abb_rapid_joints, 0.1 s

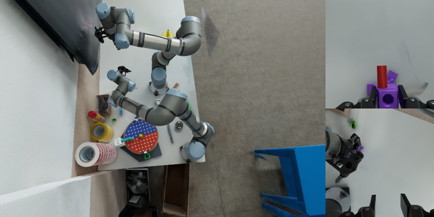R joints -115 -62 -101 -107 89 -25, 196 -545 391, 0 -1 -100, 0 -100 1, 39. L joints -146 -131 -74 -61 75 76, 250 -430 72, -18 -19 -96, -74 68 0, 35. Camera 219 244 1429, -11 -24 -96, -91 42 0
T_ROB_R: MoveAbsJ [-114.8,-62.0,-101.2,-106.7,89.5,-24.9], vmax, fine, tool0;
T_ROB_R: g_MoveTo 38.8;
T_ROB_L: MoveAbsJ [-146.2,-131.2,-74.4,-60.9,75.0,75.6], vmax, fine, tool0;
T_ROB_L: g_MoveTo 35.1;

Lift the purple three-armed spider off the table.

T_ROB_R: g_MoveTo 39.0;
T_ROB_L: MoveAbsJ [-146.2,-131.2,-74.3,-61.0,74.8,75.6], vmax, fine, tool0;
T_ROB_L: g_MoveTo 0.1;
